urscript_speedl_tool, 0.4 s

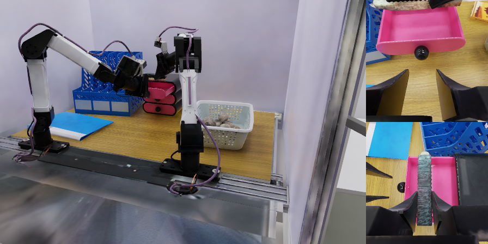R -124 265 1296, -86 45 26, 29 1 96, 24. L -184 331 1203, 35 32 88, 93 2 -38, 51. Camera 493, 0 36 93, 100 0 0

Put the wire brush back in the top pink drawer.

speedl(in_tool([-0.074, 0.019, 0.054, -0.07, 0.04, -0.03]), a=5) # right
rq_move(255) # right
speedl(in_tool([0.004, 0.001, 0.001, 0.00, 0.01, 0.00]), a=5) # left
rq_move(104) # left
